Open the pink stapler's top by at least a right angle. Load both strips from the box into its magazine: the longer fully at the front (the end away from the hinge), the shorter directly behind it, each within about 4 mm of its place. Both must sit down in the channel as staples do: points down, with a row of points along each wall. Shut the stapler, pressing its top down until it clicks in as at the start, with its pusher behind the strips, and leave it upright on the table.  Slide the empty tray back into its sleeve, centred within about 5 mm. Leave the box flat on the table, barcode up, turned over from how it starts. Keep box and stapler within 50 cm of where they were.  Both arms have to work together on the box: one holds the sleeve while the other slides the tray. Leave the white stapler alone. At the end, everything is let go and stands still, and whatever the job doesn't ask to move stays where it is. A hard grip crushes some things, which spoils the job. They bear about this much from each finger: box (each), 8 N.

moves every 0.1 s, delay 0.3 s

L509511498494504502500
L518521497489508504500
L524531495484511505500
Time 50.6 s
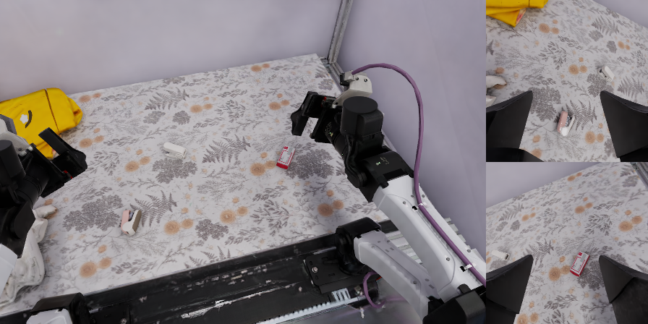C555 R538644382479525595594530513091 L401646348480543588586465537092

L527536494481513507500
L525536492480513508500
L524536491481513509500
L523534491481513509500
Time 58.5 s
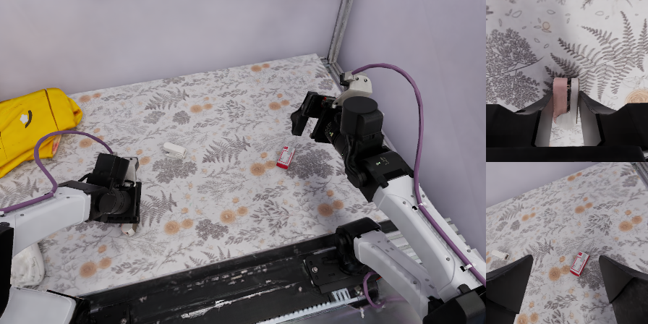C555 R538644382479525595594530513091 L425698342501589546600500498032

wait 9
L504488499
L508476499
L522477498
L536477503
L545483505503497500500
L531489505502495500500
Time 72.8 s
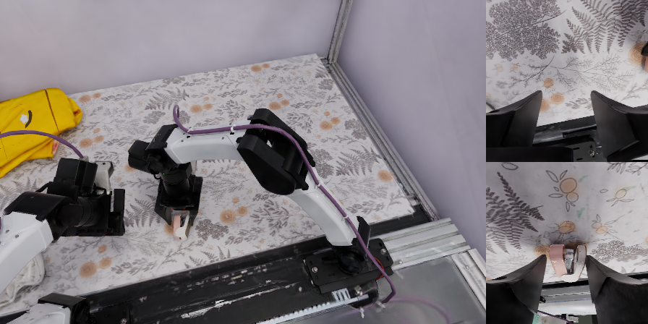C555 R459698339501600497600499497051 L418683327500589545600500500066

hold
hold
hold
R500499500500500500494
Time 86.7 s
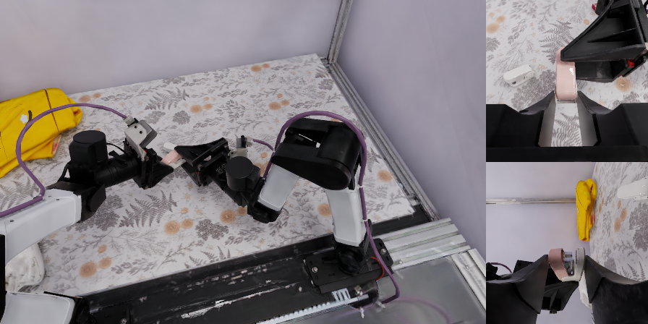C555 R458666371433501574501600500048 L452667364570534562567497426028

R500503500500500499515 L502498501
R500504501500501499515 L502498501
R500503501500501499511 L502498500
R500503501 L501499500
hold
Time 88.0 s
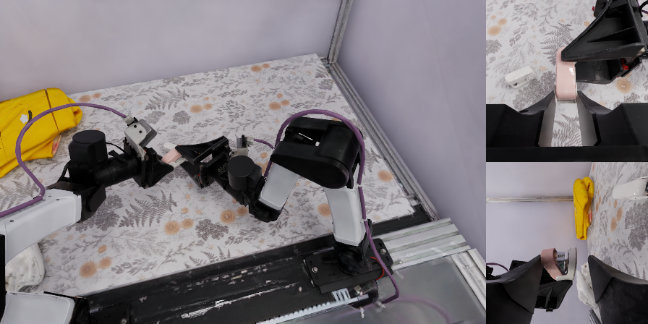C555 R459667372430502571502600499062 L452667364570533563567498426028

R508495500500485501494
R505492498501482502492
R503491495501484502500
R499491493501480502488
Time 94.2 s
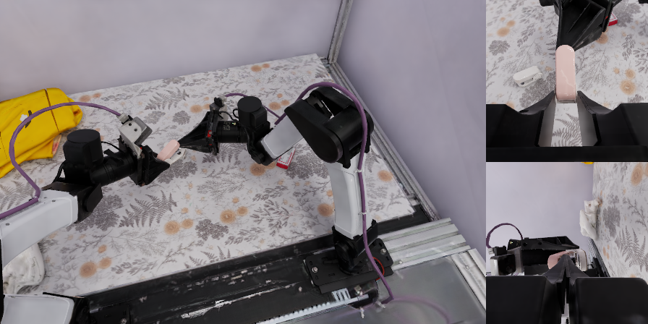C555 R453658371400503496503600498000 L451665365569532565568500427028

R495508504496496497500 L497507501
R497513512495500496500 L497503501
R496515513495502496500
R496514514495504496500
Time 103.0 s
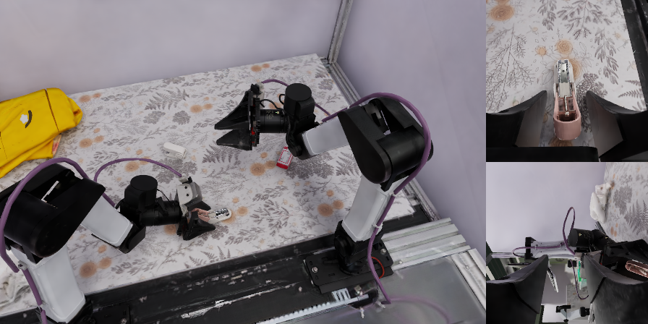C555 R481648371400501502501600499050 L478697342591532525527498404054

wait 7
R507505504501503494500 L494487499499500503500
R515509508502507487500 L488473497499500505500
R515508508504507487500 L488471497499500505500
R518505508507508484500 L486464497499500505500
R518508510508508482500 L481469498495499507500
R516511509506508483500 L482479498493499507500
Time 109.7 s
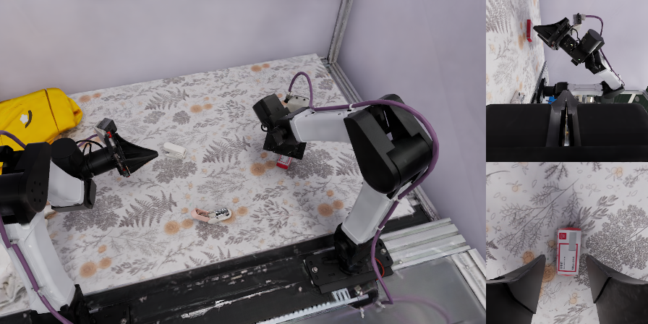C555 R529692393524575562594498466057 L445664370587500548499400502000

R506515506500503500500
R506515506500503500500
R506513506500503500500
R506510505
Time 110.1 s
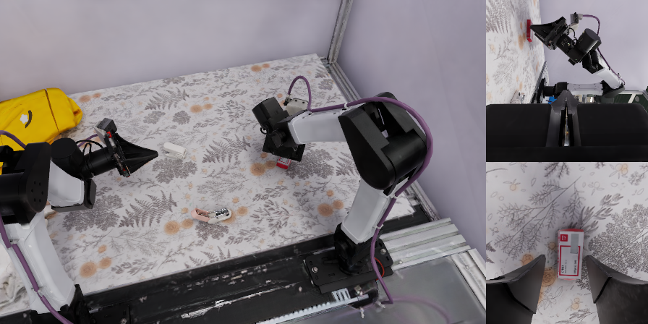C555 R529695394524575562594499466057 L445664370587500548499400502000

R505507505
R505506504
R505506503
R506506503
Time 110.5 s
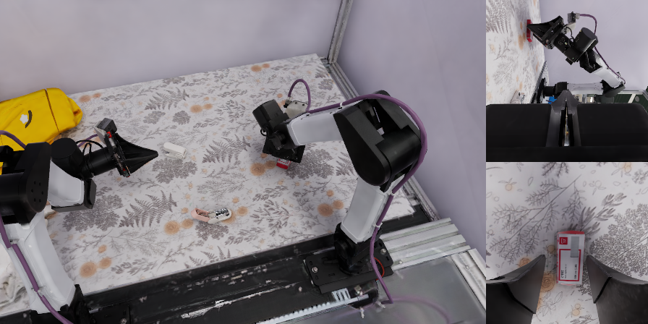C555 R529696395524574562594499465057 L445664370587500548499400502000

R505506502
R503503501
hold
hold
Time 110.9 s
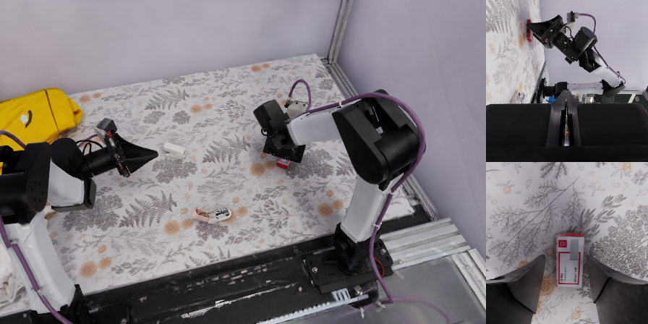C555 R530698395525575562593499464057 L445664370587500548499400502000

hold
R500500500500500500495
R500500500500500500495
R500500500500500500495
R500500500500500500495
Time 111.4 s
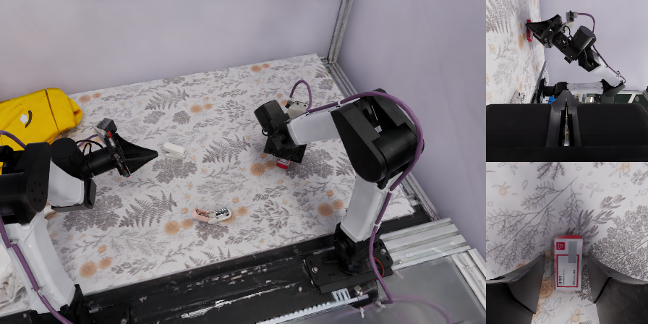C555 R530698395525575562593499463057 L445664370587500548499400502000

R500500500500500500495
R500500500500500500495
R500500500500500500495
R500500500500500500495
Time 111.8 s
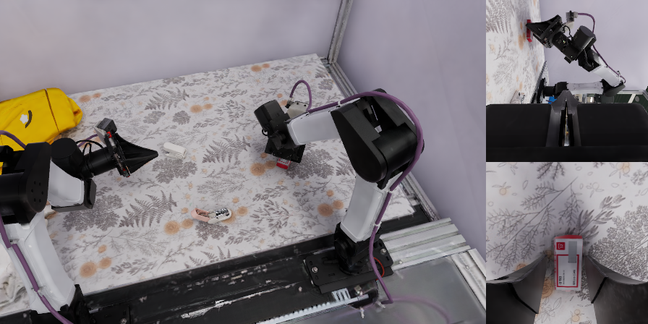C555 R530698395525575562593499463050 L445664370587500548499400502000

R500500500500500500495
R500500500500500500495
R500500500500500500495
R500500500500500500495
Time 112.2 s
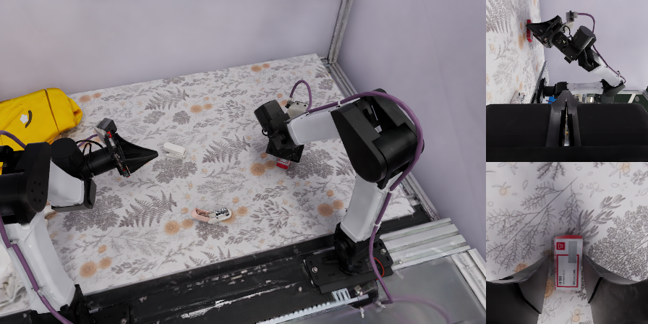C555 R530698395525575562593499463044 L445664370587500548499400502000

hold
hold
hold
hold
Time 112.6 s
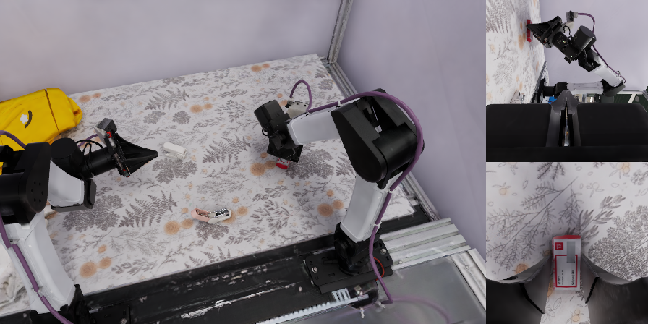C555 R530698395525575562593499463038 L445664370587500548499400502000

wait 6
R500500500500500500495
R500500500500500500495
R500500500500500500495
R500500500500500500495
R500500500500500500495
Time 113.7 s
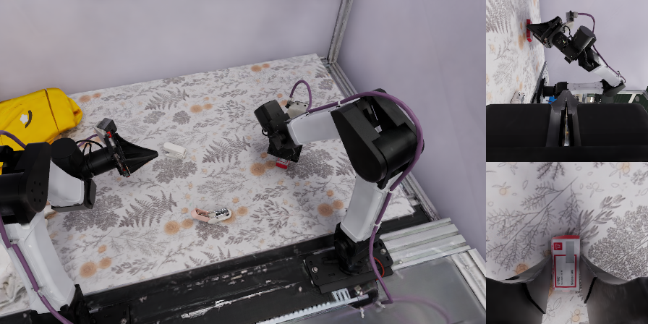C555 R530698395525575562593499463037 L445664370587500548499400502000

R500500500500500500508
hold
hold
hold
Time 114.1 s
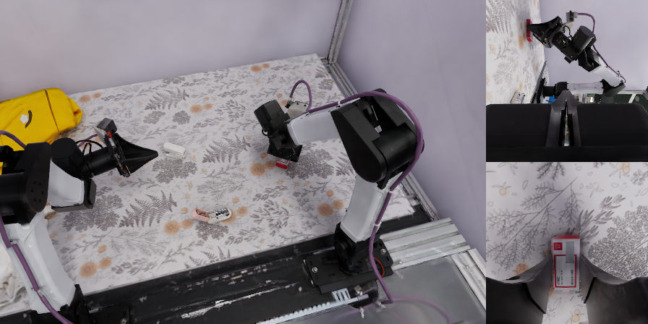C555 R530698395525575562593499463036 L445664370587500548499400502000

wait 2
R500485500
R500470500
R500467500
R495456501502501502500
R491452501503501504500
R483458497505502510500
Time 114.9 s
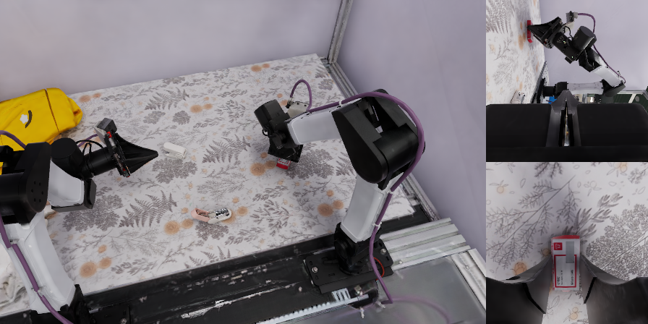C555 R531695394526575561593498463036 L445664370587500548499400502000

R476464494507503516500
R468472491509504522500
R460478489510503525500
R457483486510503527500
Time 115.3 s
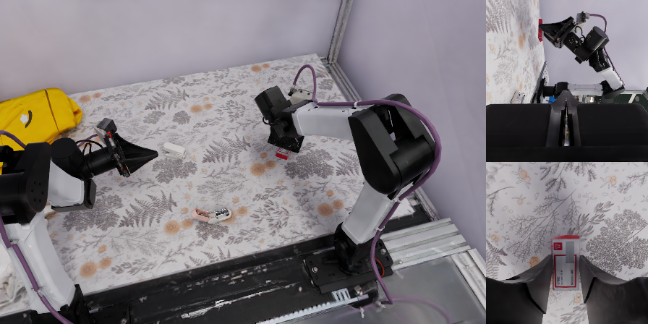C555 R529685396523573564591506460036 L445664370587500548499400502000

R454485488511503528500
R452482491513504529500
R451479493515504530500
R451478494516504531500
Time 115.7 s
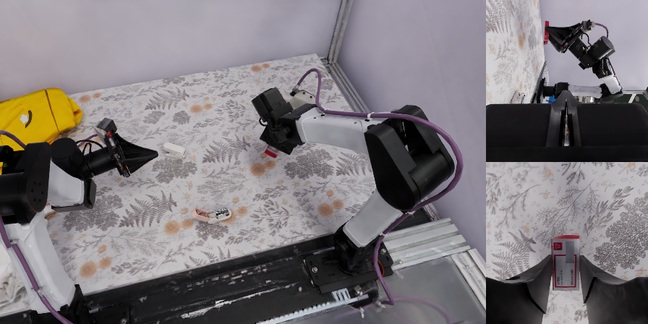C555 R520681392512571570586528457036 L445664370587500548499400502000

R453476495516505530500
R454474497517506530500
R455471498518507530500
R456471498519508530500
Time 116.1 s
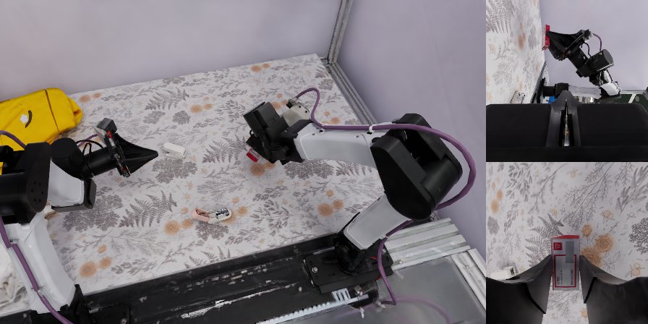C555 R507680388498564577575552459036 L445664370587500548499400502000

R457472498519508529500
R457474498519508529500
R458476498519508528500
R459474497519508528500 L504500499
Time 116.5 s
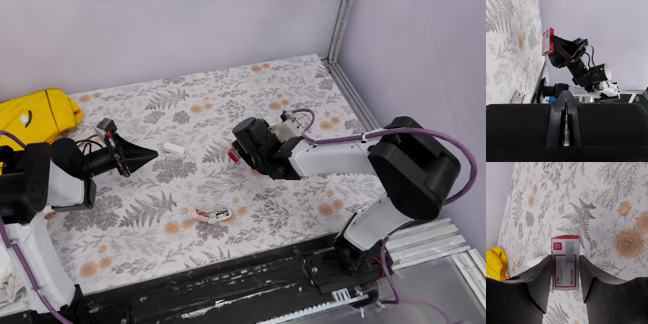C555 R494675386487550586557574465036 L445664370587500548499400502000

R459471497520508529500 L508500498
R462470497520508528500 L516500496
R467471497518507526500 L521500494
R473471497516506523500 L523500493
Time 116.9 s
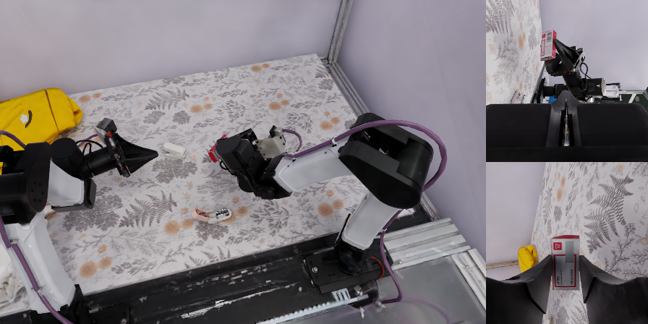C555 R482674384483533593538589475036 L445664370587500548499400502000

R481471499512505519500 L515500493
R482471499511503517500 L506499496
R482473499509502515500 L501498498
R479476497509501513500 L500499497
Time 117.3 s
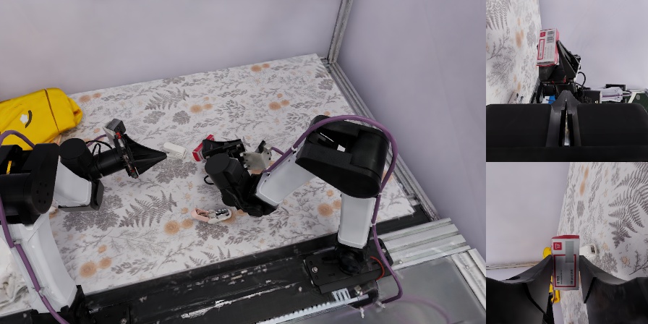C555 R474672383484518597522597486036 L452665369589501546499400502000

R479479496508500511500 L500499497
R479480495507500509500 L499499497
R481481496507500508500 L500499497
R481482495507500507500 L500499498
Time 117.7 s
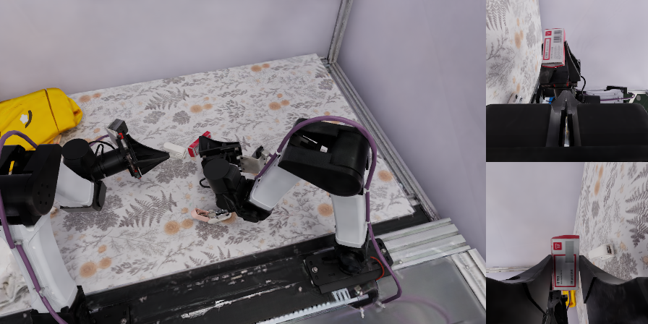C555 R472669383486510599510599492036 L452665369588501548499400502000

R483484495506499506500
R486486495504499504500
R488486496503498503500
R488488497503498502500
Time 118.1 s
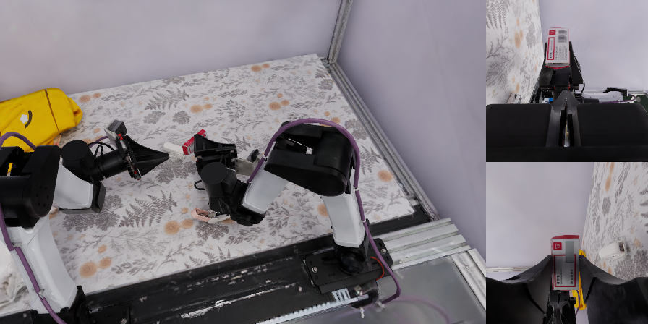C555 R469668383488504599504600496036 L452664368587501549499400503000

R488489496502497501500
R487491496502497500500
R489493496501497500500
R493496497
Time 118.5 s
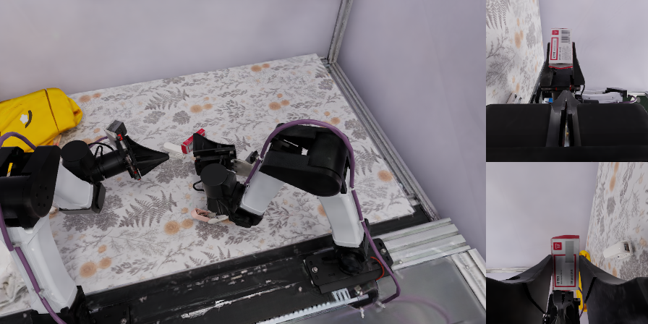C555 R469666383488502599501600498036 L452664368587501549499400503000

R496499498
R498500499
R498500499
hold
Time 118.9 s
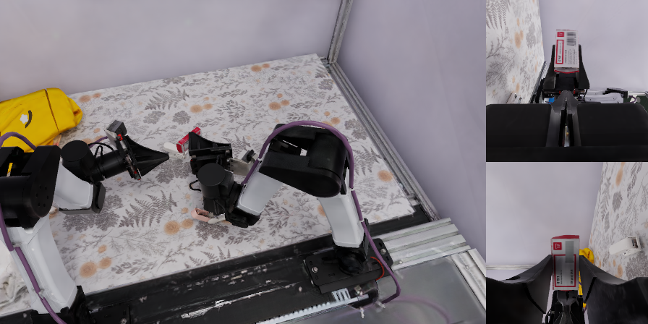C555 R466664382487501599501600499036 L452664368587501549499400503000

L505500503
L509500505500502500500
L514500508
L516500511500503500500
L515501514
L513504516499501500500
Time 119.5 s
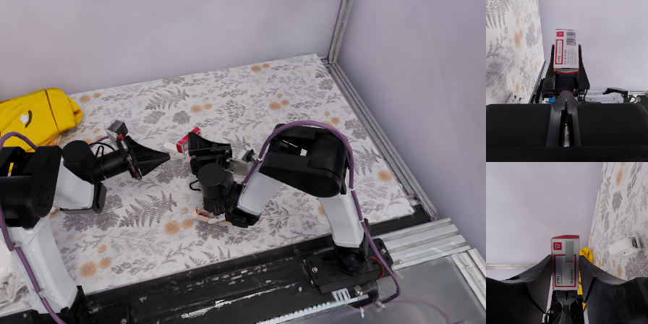C555 R466664382487501599501600499037 L454664368588500547499400502000

L511509517497500499500
L510511517496500500500
L508512516495499500500
L506509513495499500500
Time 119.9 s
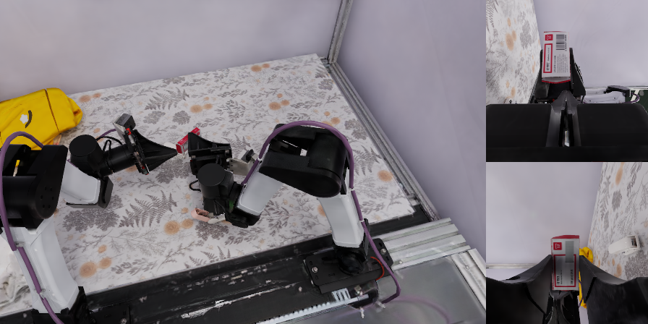C555 R466665382486501599502600499037 L458662370589498545500400497000

L504509511496499500500
L502510510496499500500
L502510509496499500500
L502510509496499500500
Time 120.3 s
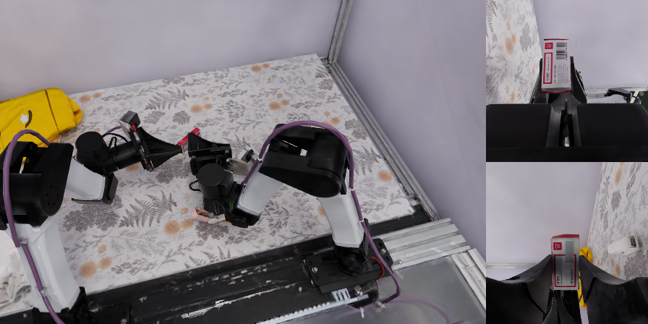C555 R466665382486501599502600499037 L460662372589498545499400498000

L500510507496499500514
R500498500 L498509505496499500507
R498497499 L495507502496499500515
R498497499 L494503499498499500506
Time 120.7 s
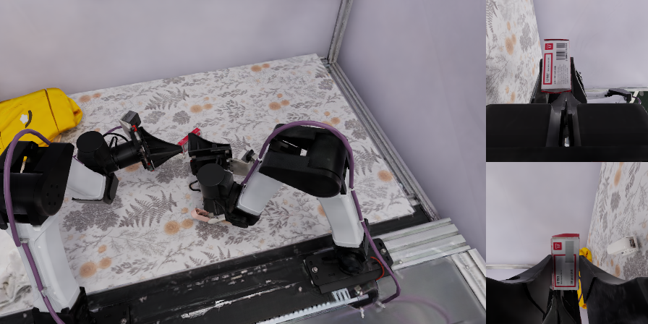C555 R467665382487502599503600499037 L460663372590499545499400498001

R498496499 L493503496498499500508
R498498499 L492502493
R498499499 L491502491
L492502492
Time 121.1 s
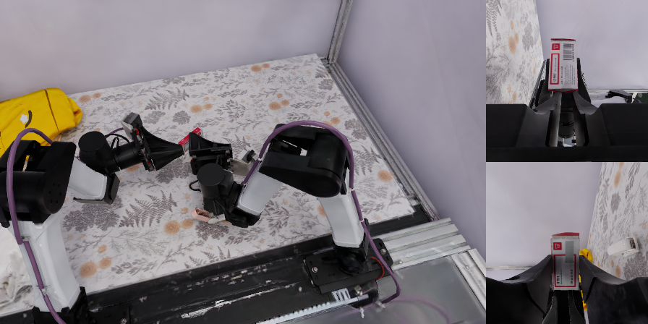C555 R467665382488501599502600499037 L460664373589500545500400500016

L493499493
R502499501 L495497494
R503498502 L495497495
R503499501 L495497495
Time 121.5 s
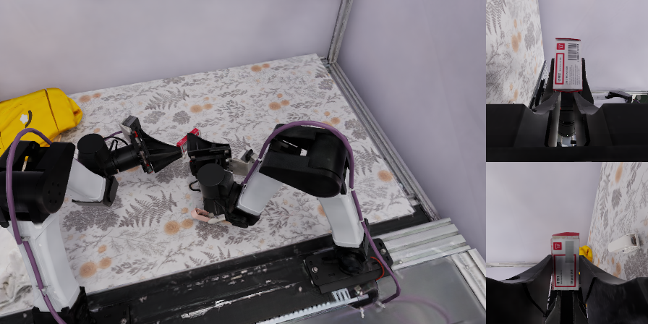C555 R465665381485502599502600499037 L459665372589501546500400503016

R503499501 L495497495
R502499501 L496496495
R502500501 L498495496
R502500501 L500495496
R502500501 L500494497
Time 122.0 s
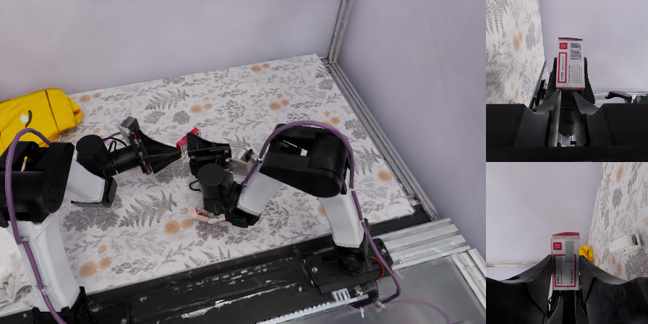C555 R465664381485501599501600499037 L458666372588501547500400503016

R502500501 L500497498
R502500501
hold
hold
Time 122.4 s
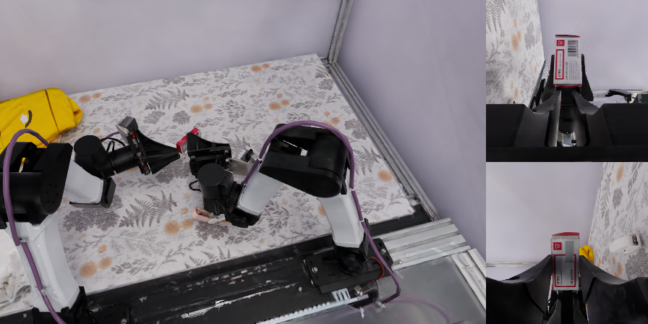C555 R465664381485501599501600499037 L458664371589500545500400501016

hold
hold
hold
L499501502499500500523
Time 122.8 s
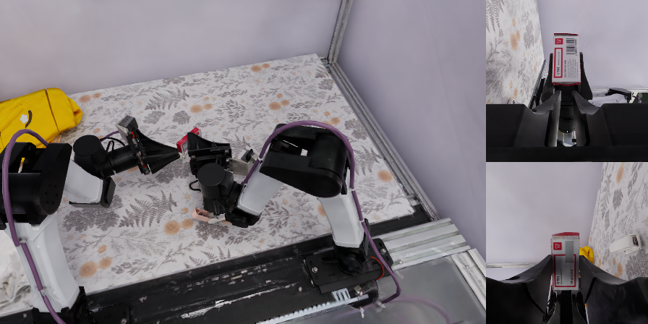C555 R466664382486501599501600499037 L458664370589500545500400501016

L498500503499500500523
L497500504499501500537
L497500505499501501522
L501500508499501501514
L505499512
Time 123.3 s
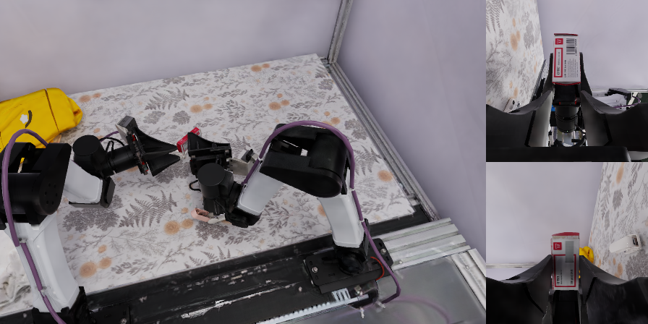C555 R466664382486501599501600499037 L457664371589500545500400501045

L507498514
L507499512
L508502511
L509504512
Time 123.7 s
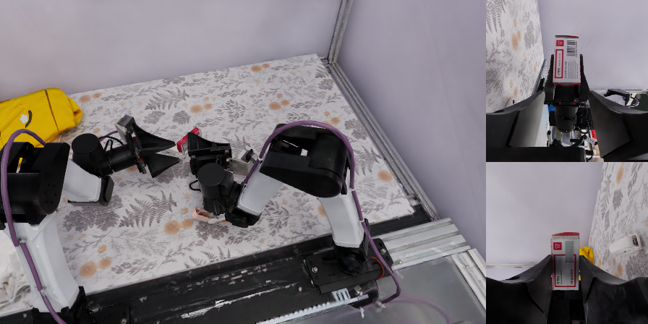C555 R466664382486501599501600499037 L457664372589500545500400502060

L510505513
L511506513
L509508511
L507510509
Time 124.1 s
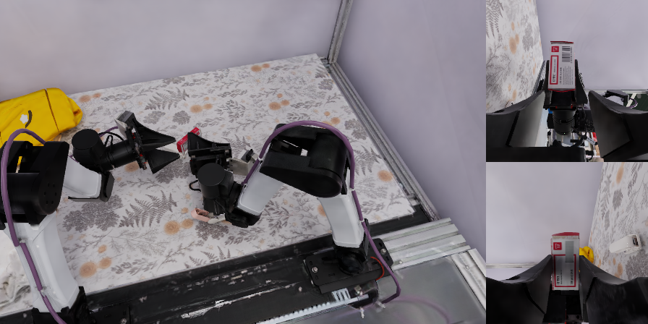C555 R466664382486501599501600499037 L457662374589500545500400501060

L505511508
L505511508
L505510508
L505510508
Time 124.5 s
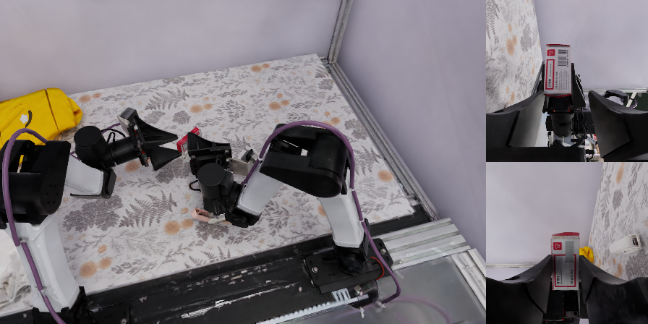C555 R466664382486501599501600499037 L458662374590500544500400500060

L504509507
L503506504
L501502502
hold
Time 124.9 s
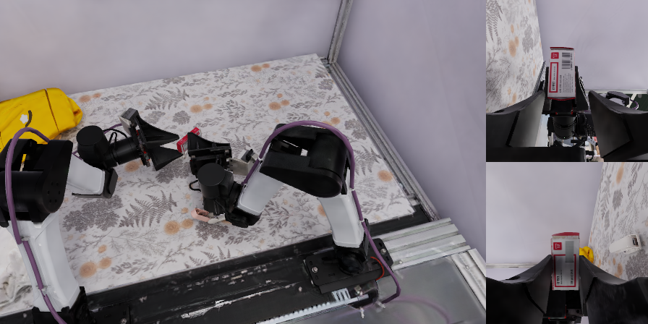C555 R466664382486501599501600499037 L459664376590501545500400502060

hold
hold
hold
hold
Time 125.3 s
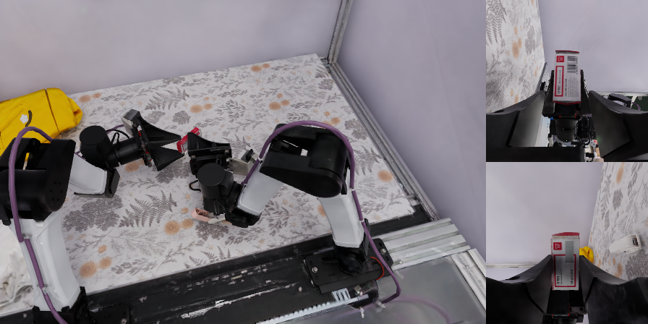C555 R466664382486501599501600499037 L459664376589501545501400502060

L500499500500501499495
L500499500500500499495
L500499500500500499495
L500498499500500499495
L500498499501501500495
L500499499500500500495
L500499499500500500495
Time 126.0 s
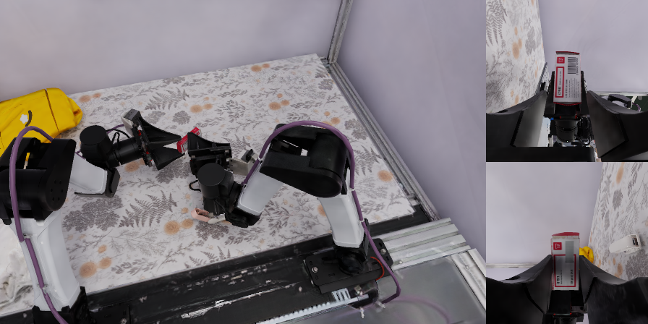C555 R466664382486501599501600499037 L459665377589501545500400502053

L500499499500500500495
L500500499500500500495
L500499499500500500495
L500500499500500500495
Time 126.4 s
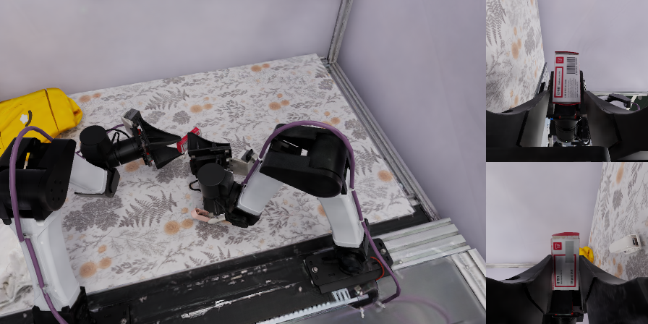C555 R466664382486501599501600499037 L459664377589501545500400502046

L500500499500500500495
hold
hold
hold
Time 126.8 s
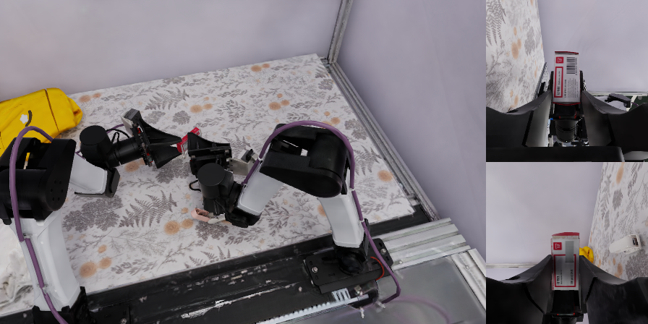C555 R466664382486501599501600499037 L459664377589501545500400502040

hold
hold
L500500499500500500495
L500500499500500500495
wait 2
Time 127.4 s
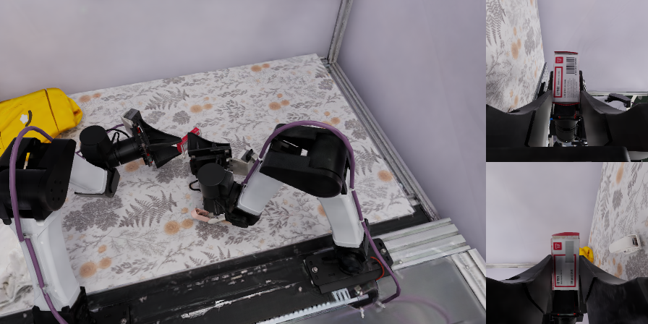C555 R466664382486501599502600499037 L459664377589501545500400501038

hold
L500500499500500500495
L500500499500500500508
hold
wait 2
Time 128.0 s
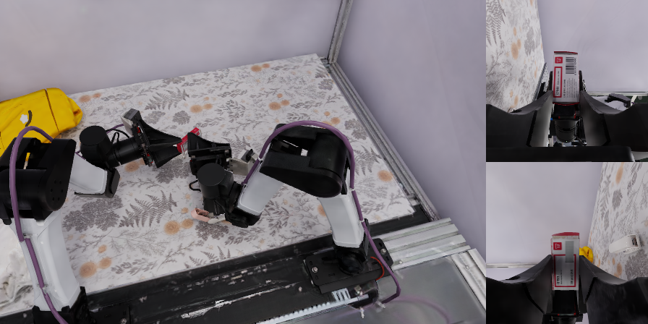C555 R466664381486501599502600499037 L459664377589501545500400501037

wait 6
R500500500500500500517
R500500500500500500517
R500500500500500500514
hold
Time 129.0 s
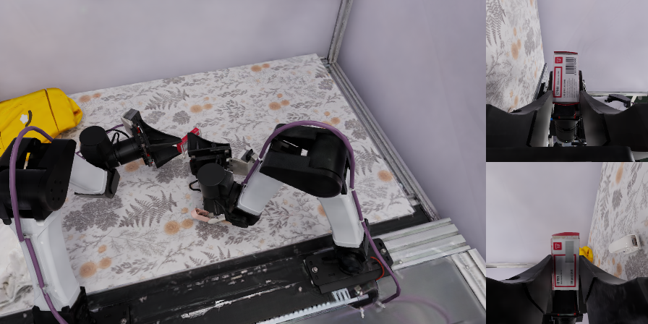C555 R466664381486501599502600499039 L459664377589501546500400502037

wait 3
R500500500500500500506
R500500500500500500506
hold
hold
